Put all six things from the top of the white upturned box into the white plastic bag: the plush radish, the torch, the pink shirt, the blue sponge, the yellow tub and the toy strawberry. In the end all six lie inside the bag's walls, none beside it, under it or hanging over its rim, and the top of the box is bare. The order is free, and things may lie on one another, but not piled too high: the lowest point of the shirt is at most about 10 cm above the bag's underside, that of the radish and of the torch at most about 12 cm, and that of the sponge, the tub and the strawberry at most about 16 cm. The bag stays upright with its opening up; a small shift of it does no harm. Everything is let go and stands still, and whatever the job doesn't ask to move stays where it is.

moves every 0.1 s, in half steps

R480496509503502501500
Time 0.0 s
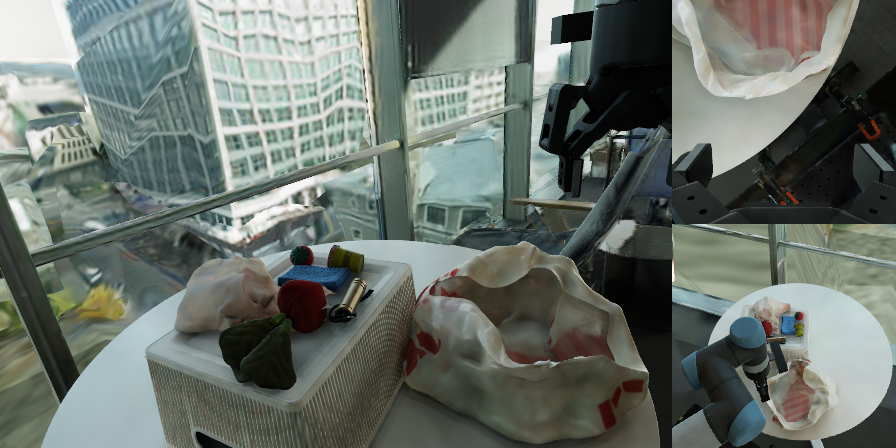C520 R562535341500600503599500489085

R457492517505506502500
R413484536512512503500
R372478552518518505500
R335472568523522507500
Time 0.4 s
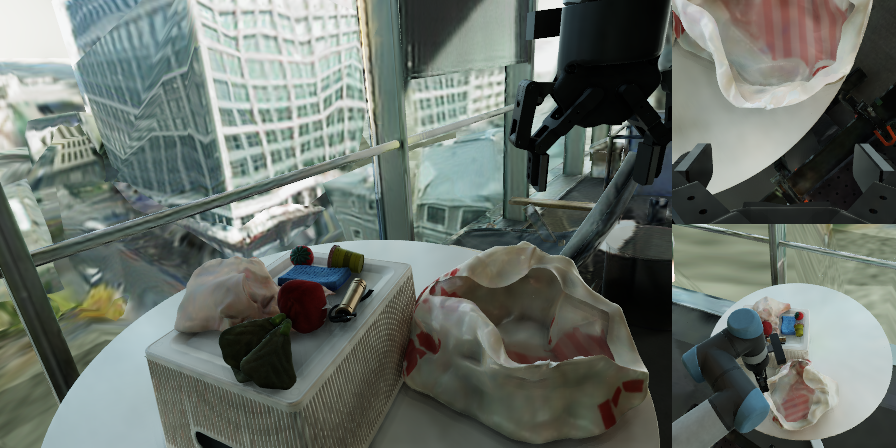C520 R554533345499600507599502485085

R309468577527526508500
R292464582528528510500
R282462586531528511500
R278462586531530511500
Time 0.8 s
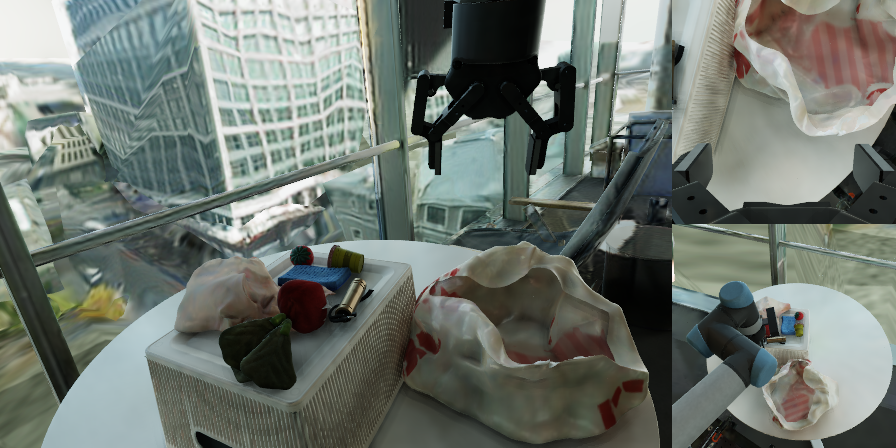C520 R531529355497598519596508475085

R276462587531530511500
R282464585531528511500
R287466582528528510500
R311470572526524508500
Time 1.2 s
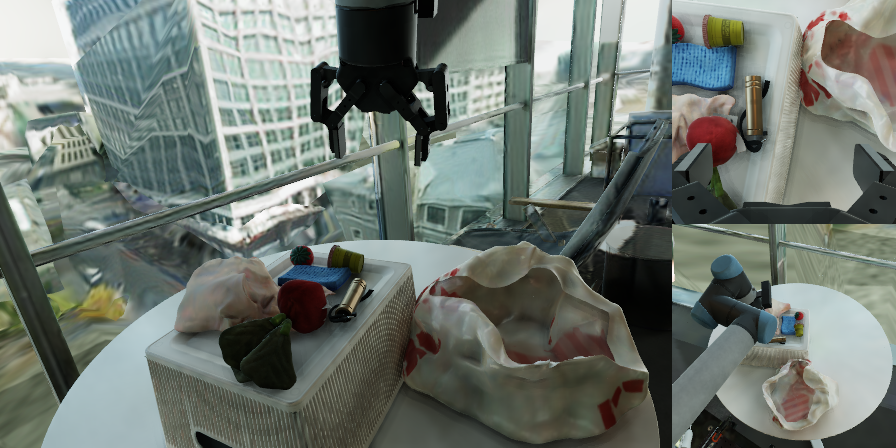C520 R505524366496595532592515465085

R334474564523522507500
R370480548518516505500
R400486537515514504500
R436492524510508502500
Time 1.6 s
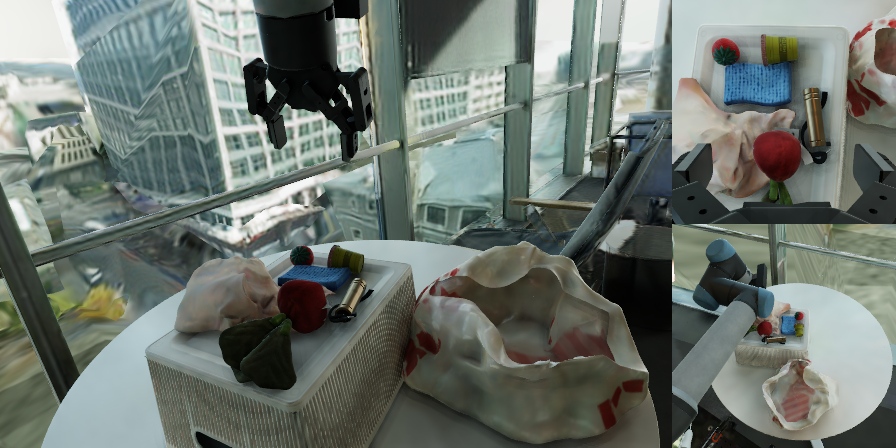C520 R488521372497592540589521459085

R461496515505506502500
R479500507
R490500502
R496502500
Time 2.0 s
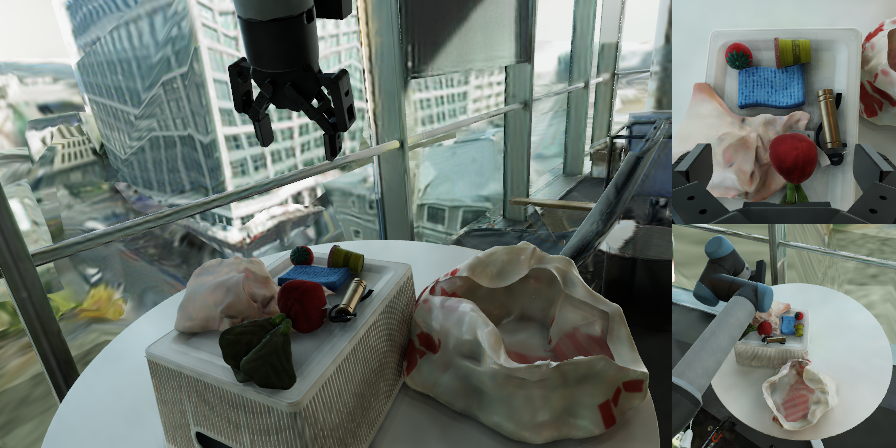C520 R484521374497591542588522458085

hold
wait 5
R496522500497498497500
R491542500493498494500
R480588500485496491500
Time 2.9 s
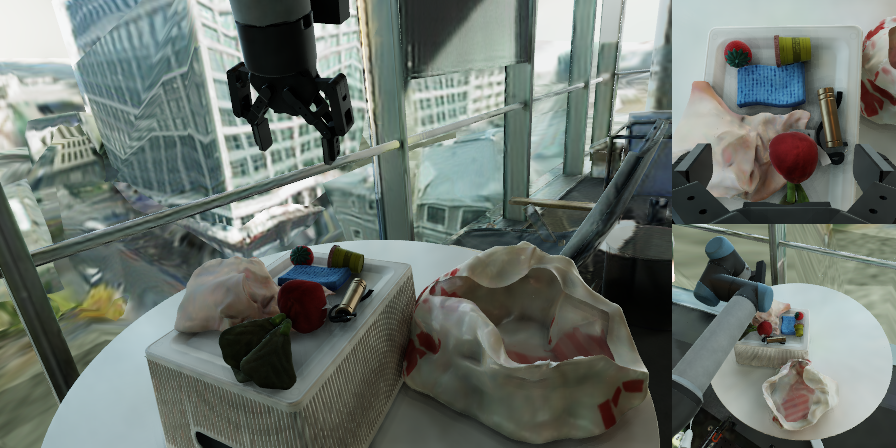C520 R484523374497591541588521458085

R471628499477494486500
R464660498471494484500
R462680497468492481500
R463672496469494483500
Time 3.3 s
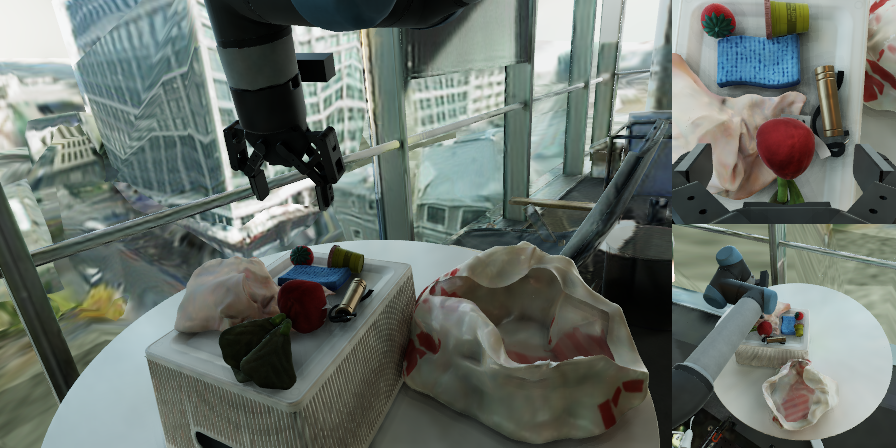C520 R480540374502595531590512458085

R466658497471494484500
R473624499477496486500
R480596498483496490500
R487562499489496494500
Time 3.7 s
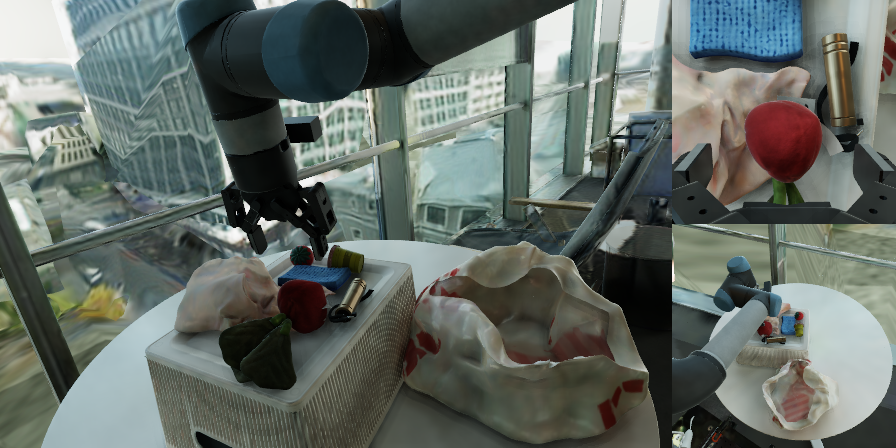C520 R476556374507597521591502459085

R491536500492498497500
R495520498
R497510499
R499504498
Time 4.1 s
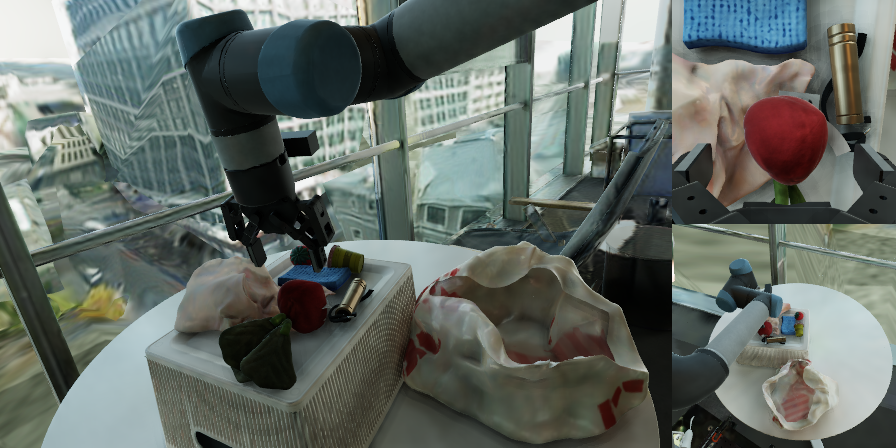C520 R475559374508598519591500460085

hold
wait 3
R503512503
R507526506
R508544509
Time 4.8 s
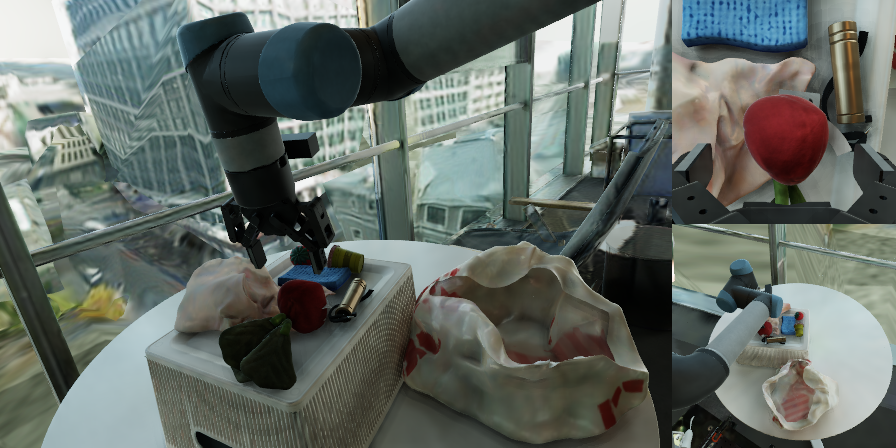C520 R475560374508598519592500460085

R511560510
R510568513
R510570513
R509562511
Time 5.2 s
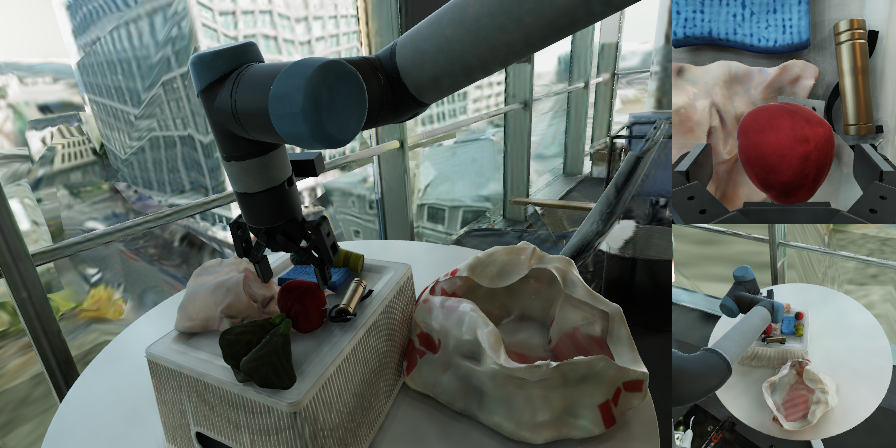C520 R476566375508598519592500460085

R508552508
R506536504
R505524502
R503516501
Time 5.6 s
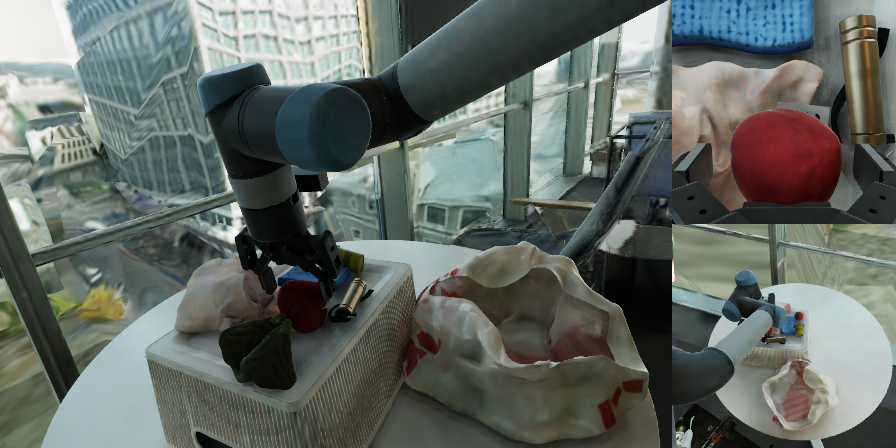C520 R477572376508598519592500460085

R503510501
R502506499
R502504499
hold
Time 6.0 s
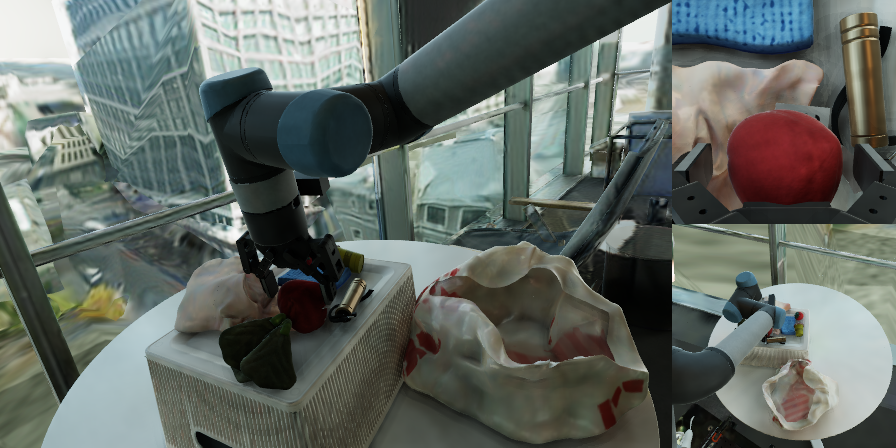C520 R477573376508598519592500460085

hold
hold
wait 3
R500498500500500500460
R500498500500500500460
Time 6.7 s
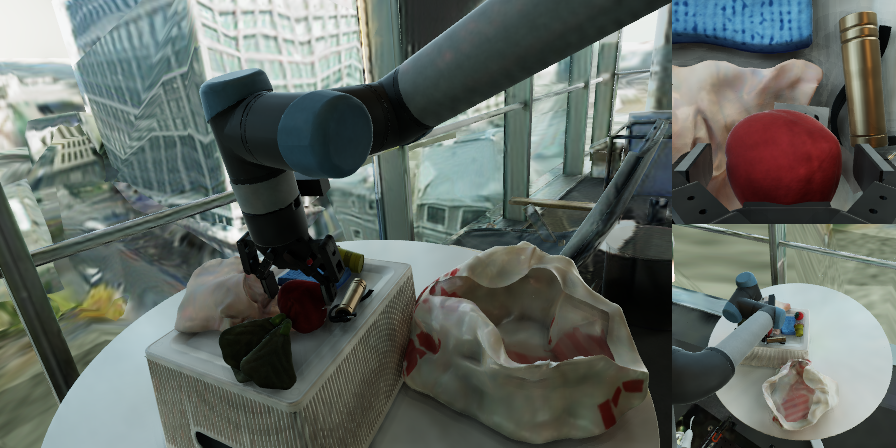C520 R477573376508598519592500460085

R500498500500500500460
hold
R500496500500500500460
R498496501500500500460
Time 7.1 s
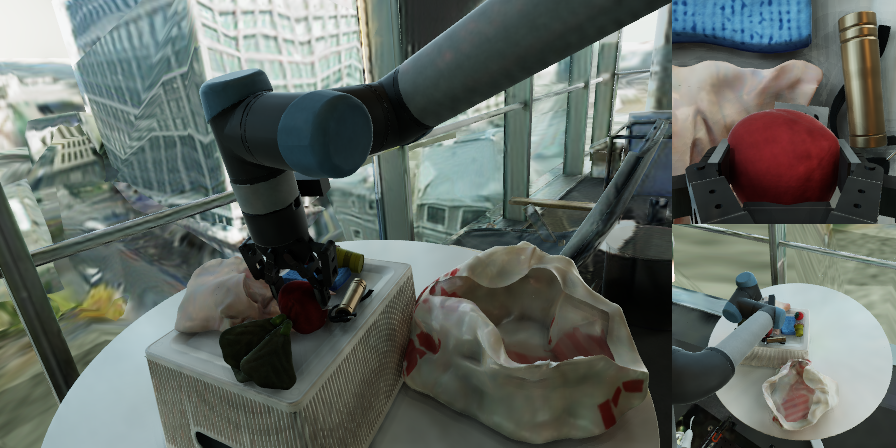C520 R477573376508598518592500460057

R498496501500500500460
R498498501502500499460
hold
hold
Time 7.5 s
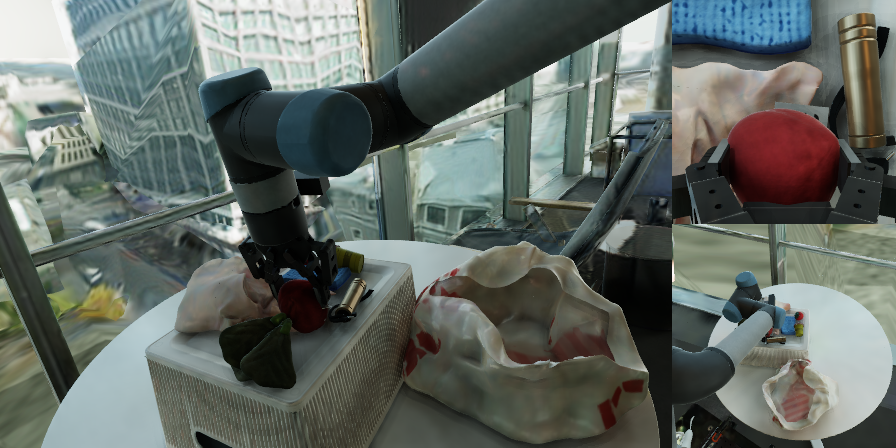C520 R477573376509598519592500460057

hold
hold
R500482500
R500462500
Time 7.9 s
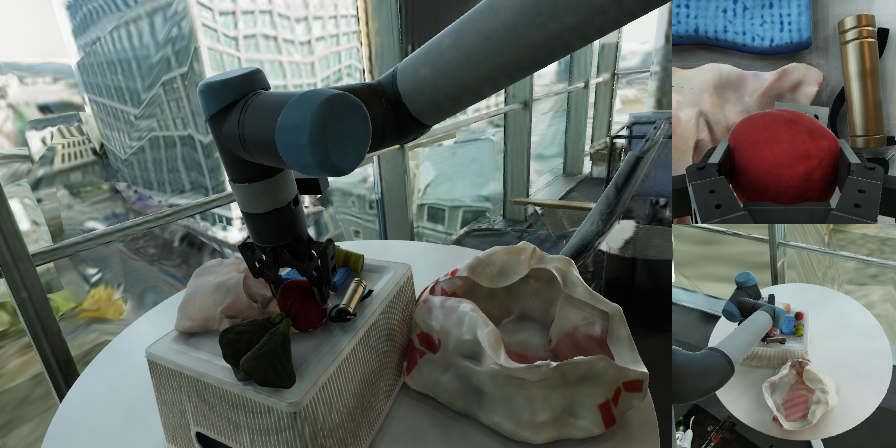C520 R477572376509598519592500460057

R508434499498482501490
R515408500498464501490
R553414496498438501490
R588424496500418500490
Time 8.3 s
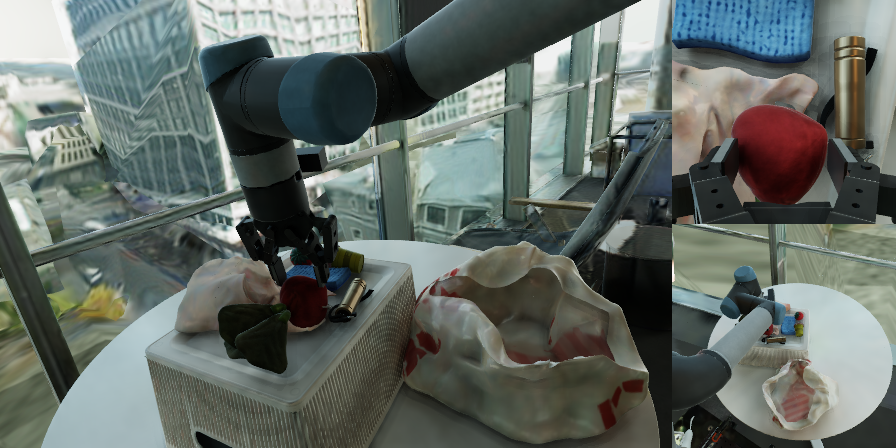C520 R479564376506598520596500472051

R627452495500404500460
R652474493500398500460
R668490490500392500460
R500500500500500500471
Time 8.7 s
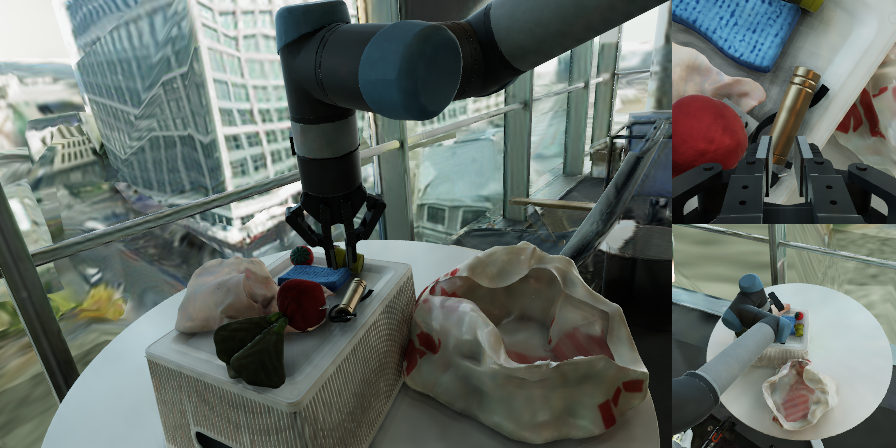C520 R495559376498598520599499512012

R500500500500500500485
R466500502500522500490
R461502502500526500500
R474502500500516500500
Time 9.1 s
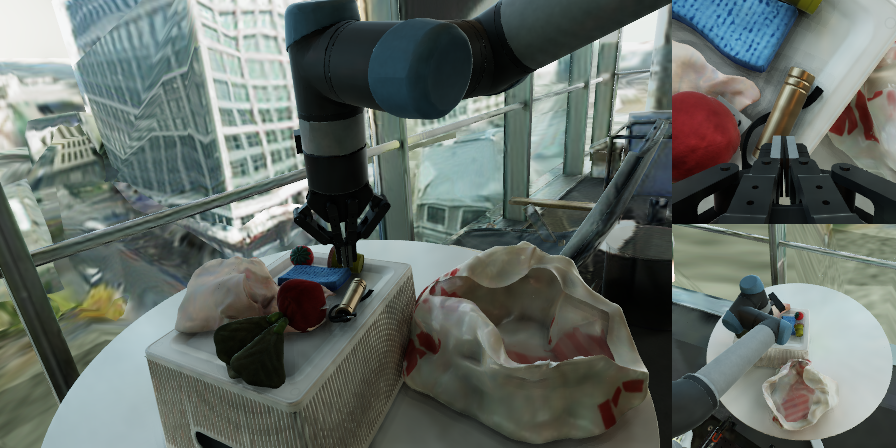C520 R494559376498598521600500510001

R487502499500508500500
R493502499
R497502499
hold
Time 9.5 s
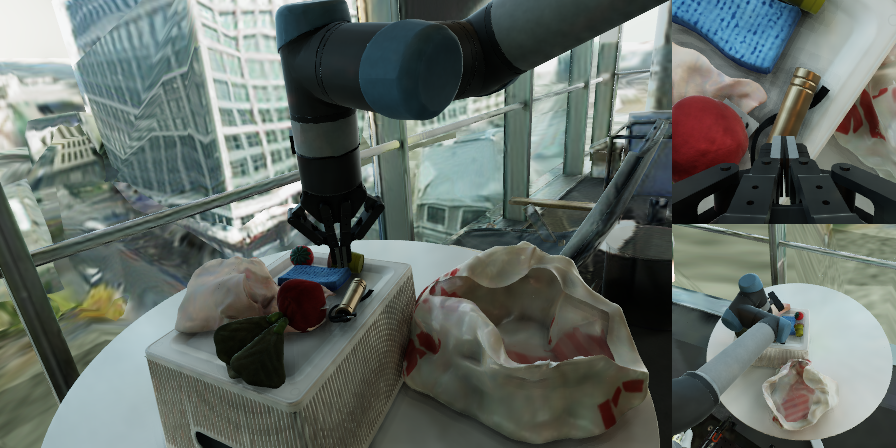C520 R493559376499598521600500507001

hold
hold
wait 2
R487502499500512500540
R472502497500522500540
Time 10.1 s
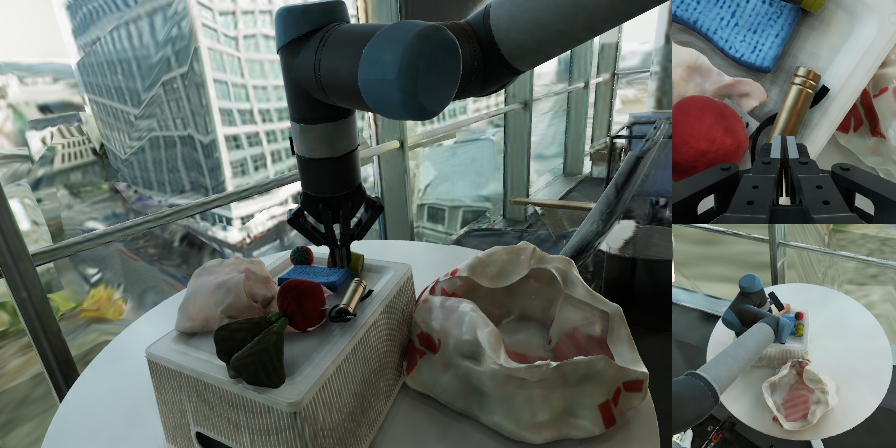C520 R493559376499598521600499507001

R445504494500544500540
R422506491500562500540
R413506490500570500540
R410506489500572500540
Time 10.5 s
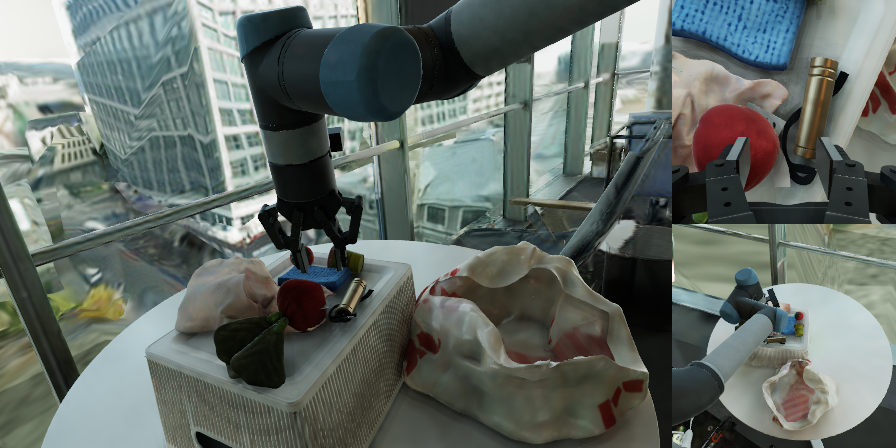C520 R485560375504598520599499484041

R426504491500560500540
R440504492500548500540
R461502495500532500534
R477502497500520500520
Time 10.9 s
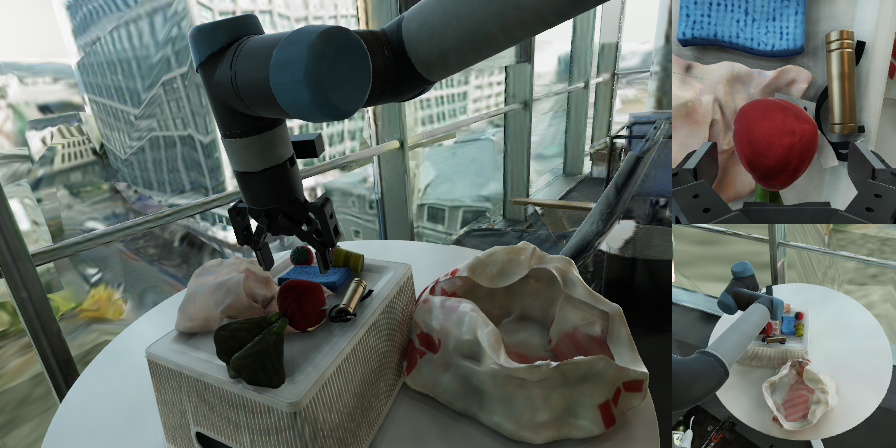C520 R477560374508598519593499464080

R487502499500510500506
R493500499
hold
hold
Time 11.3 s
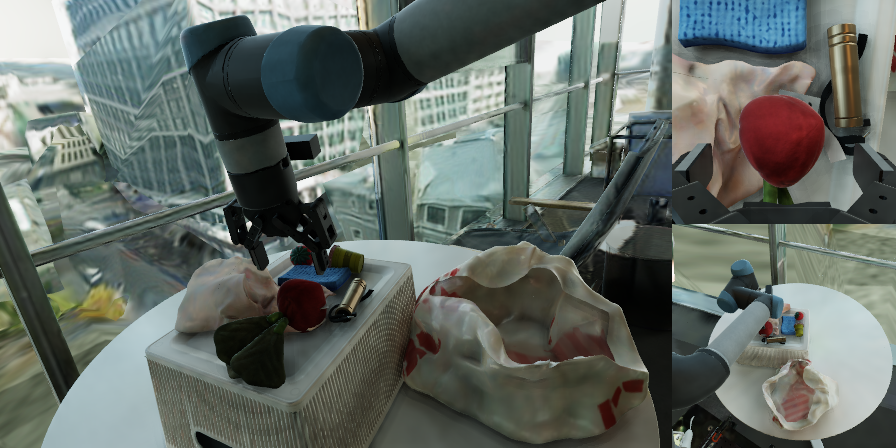C520 R476560374509598518592499461085

hold
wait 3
R503514503
R504528505
R506546508
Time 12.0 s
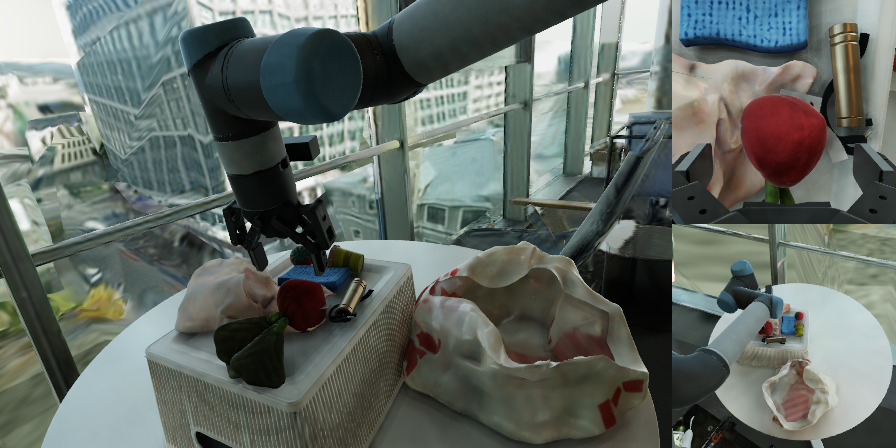C520 R476561374508598519592499461085

R508562509
R509568511
R511572510
R511562510
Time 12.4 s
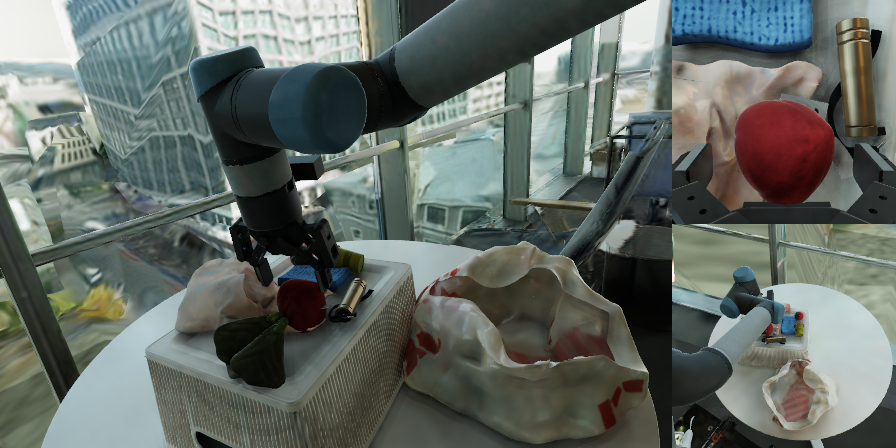C520 R476567375508598519592500461085

R510554509
R507538506
R506526504
R505516502
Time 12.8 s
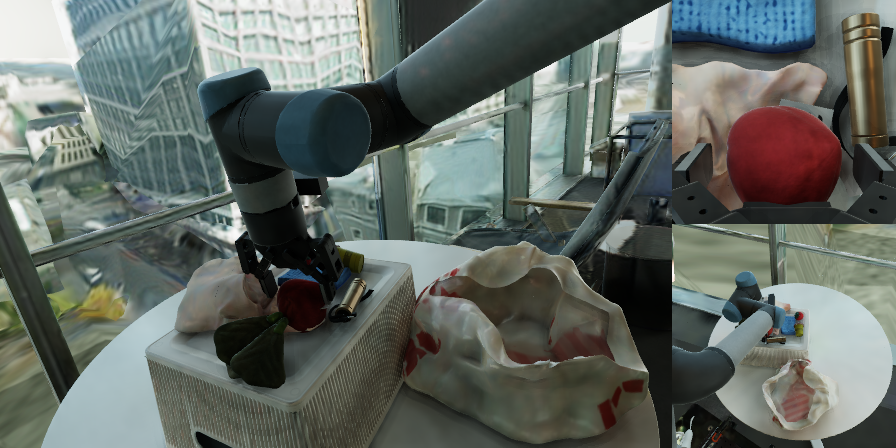C520 R477573376508598519592500461085

R504510500
R504508500
R504506500
R502504499
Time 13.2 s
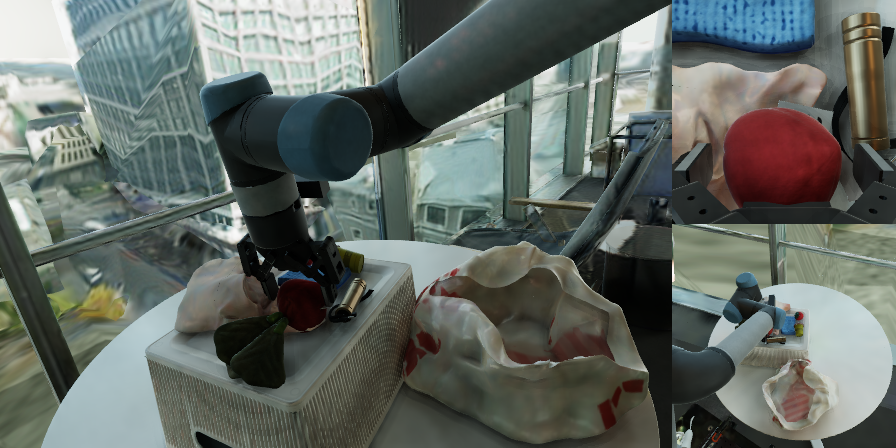C520 R477574376509598519592499461085

hold
hold
hold
hold
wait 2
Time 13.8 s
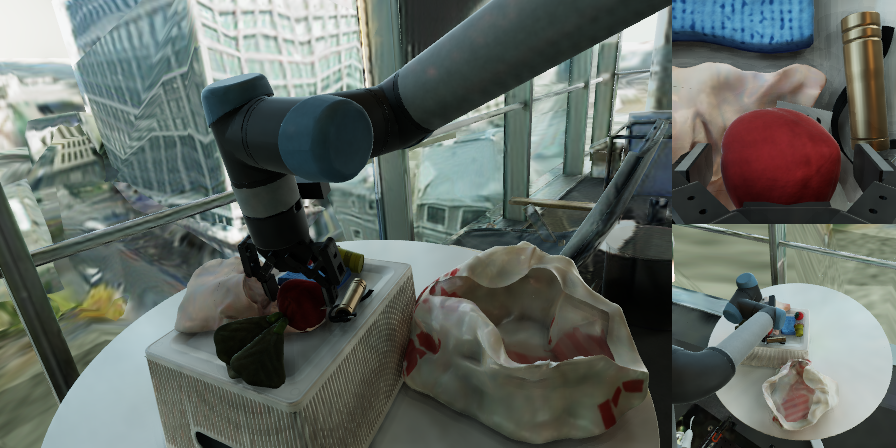C520 R477574376509598518592499461085

R500498500500500500460
R500498500500500500460
R500498500500500500460
hold
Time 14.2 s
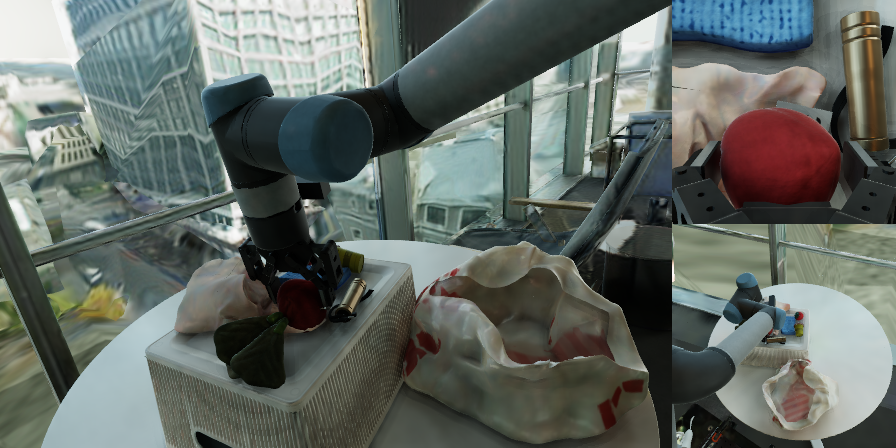C520 R477574376509598518592499461065

R498498501501500502460
R498498501501500502460
R498498501501500502460
R500498500500500500460
